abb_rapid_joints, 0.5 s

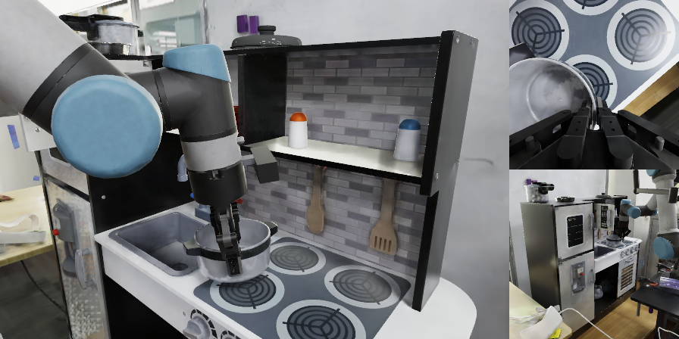R joints -213 -71 115 -142 -91 12, 536 -188 60, 12 -8 -99, -71 -70 -3, 5. Camera 202 -496 328, 75 60 -27, 62 -78 0
MoveAbsJ [-212.8,-71.4,115.2,-142.2,-90.5,12.5], vmax, fine, tool0;
g_MoveTo 5.4;

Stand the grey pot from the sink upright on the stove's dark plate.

MoveAbsJ [-216.9,-70.3,112.3,-137.4,-91.7,13.2], vmax, fine, tool0;
g_MoveTo 0.1;
